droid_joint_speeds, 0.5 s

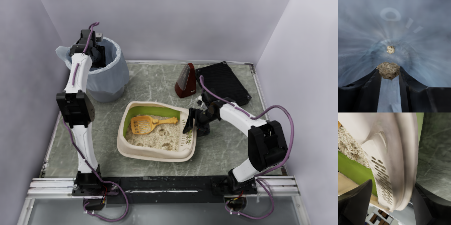R joints 20 90 56 -42 -29 30, 229 -116 86, 4 53 -85, -9 -84 -53, 60. L joints 2 133 136 -53 -2 0, 570 336 178, 64 6 -76, 6 -100 -3, 29. Camera -177 8 946, 52 -3 -86, -1 -100 2

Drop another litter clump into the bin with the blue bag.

[0.00, 0.00, 0.00, 0.00, 0.00, 0.00, 0.77, 0.00, 0.01, 0.01, -0.01, 0.00, 0.01, 1.00]
